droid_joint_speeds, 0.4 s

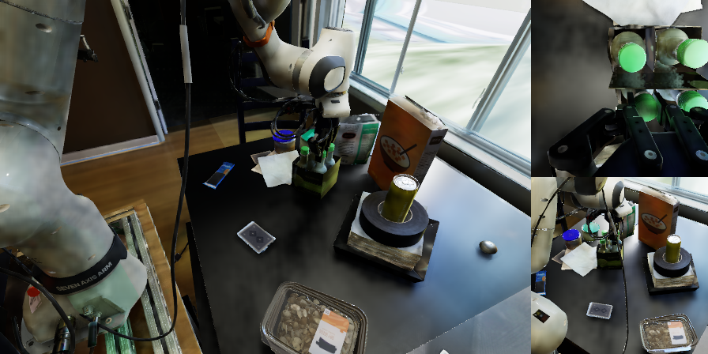R joints -6 31 12 -110 -11 140 89, 623 60 153, 0 0 -100, 96 26 0, 25. Camera 142 -403 627, 39 65 -65, 85 -53 -2

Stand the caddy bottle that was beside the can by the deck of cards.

[-0.02, -0.25, 0.03, 0.05, 0.09, -0.29, -0.06, 1.00]
